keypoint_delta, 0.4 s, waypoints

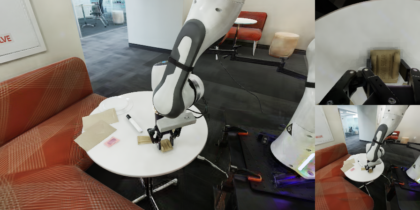R 37 551 509, 5 99 -12, -93 0 -36, 49. Camera 566, 0 57 82, 100 -1 0

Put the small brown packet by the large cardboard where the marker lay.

R500502501467500488532500513
